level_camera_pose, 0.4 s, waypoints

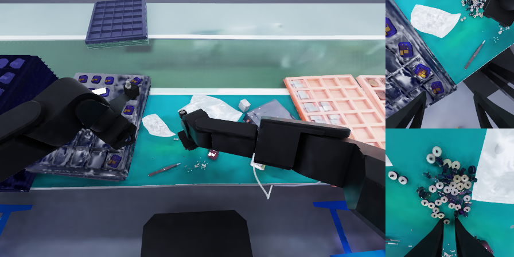R 11 591 268, 1 100 0, 89 -1 46, 15. L -183 401 215, 10 98 14, 79 0 -61, 63. Base. Camera 603, 0 87 50, 100 -1 0
R503648317501600500589499546015 L454600304510598514579500439063 B500500500

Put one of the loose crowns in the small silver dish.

R503648317501600500589499546006
